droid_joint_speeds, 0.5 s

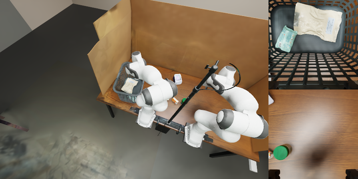R joints 0 -38 1 -158 -1 120 45, 331 -249 343, 0 -3 -100, 2 -100 3, 78. L joints 33 -36 9 -159 -1 120 -14, 255 451 327, 3 -12 -99, 99 15 2, 77. Camera -515 193 1300, 50 20 -84, 37 -93 0

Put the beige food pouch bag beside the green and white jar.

[0.00, 0.00, 0.00, 0.00, 0.00, 0.00, 0.00, 0.00, 0.11, 0.15, 0.16, -0.05, 0.12, 0.20, 0.19, 0.00]
